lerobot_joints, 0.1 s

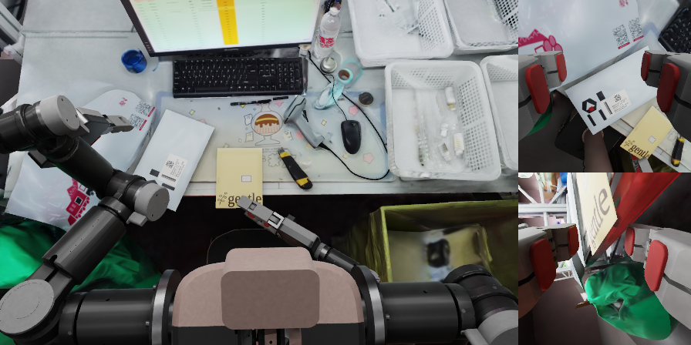R joints -141 100 -125 101 -107 20 -25, 268 50 7, 54 78 -32, -24 -23 -94, 68. L joints -153 -117 88 -107 41 147 -24, 430 411 197, 32 0 -95, 60 -77 21, 106. Camera 84 12 1121, 26 -1 -97, -2 -100 0
{"right_j1.pos": -141.3, "right_j2.pos": 100.2, "right_j3.pos": -125.2, "right_j4.pos": 100.7, "right_j5.pos": -107.1, "right_j6.pos": 19.8, "right_j7.pos": -25.5, "right_grip.pos": 65, "left_j1.pos": -152.8, "left_j2.pos": -117.2, "left_j3.pos": 87.9, "left_j4.pos": -107.2, "left_j5.pos": 40.6, "left_j6.pos": 147.2, "left_j7.pos": -23.6, "left_grip.pos": 100}

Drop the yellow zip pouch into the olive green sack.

{"right_j1.pos": -142.2, "right_j2.pos": 102.4, "right_j3.pos": -124.3, "right_j4.pos": 99.3, "right_j5.pos": -102.6, "right_j6.pos": 20.8, "right_j7.pos": -35.9, "right_grip.pos": 66, "left_j1.pos": -152.8, "left_j2.pos": -117.2, "left_j3.pos": 87.9, "left_j4.pos": -107.2, "left_j5.pos": 40.6, "left_j6.pos": 147.2, "left_j7.pos": -23.6, "left_grip.pos": 99}
